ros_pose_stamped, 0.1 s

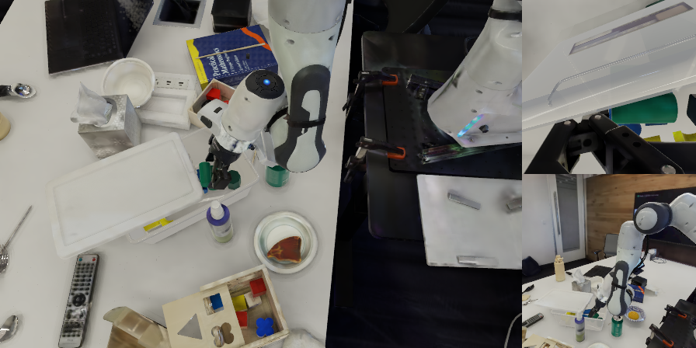R 568 129 52, 38 9 -92, -23 97 0, 73. Camera 410 547 894, 3 -45 -89, -100 -8 0
pose: {position: {x: 0.5685, y: 0.1294, z: 0.0521}, orientation: {x: -0.112, y: 0.973, z: 0.023, w: 0.199}}
gripper: {position: 0.0731}

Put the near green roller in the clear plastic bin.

pose: {position: {x: 0.5629, y: 0.1269, z: 0.0815}, orientation: {x: -0.111, y: 0.972, z: 0.022, w: 0.204}}
gripper: {position: 0.0734}
